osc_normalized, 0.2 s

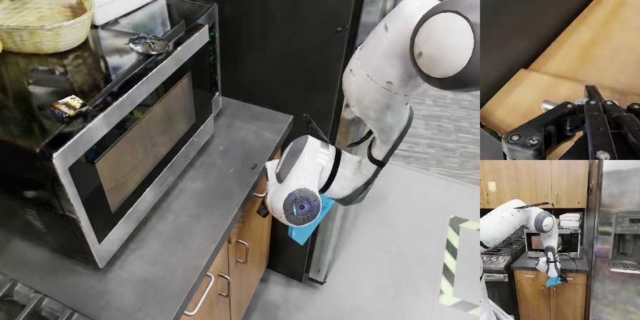R 648 -62 -116, 60 -39 -70, -6 85 -52, 0. Camera 145 453 705, 56 -45 -70, -63 -78 0

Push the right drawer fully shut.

[0.002, 0.000, 0.000, -0.001, 0.006, 0.006, 0.99]
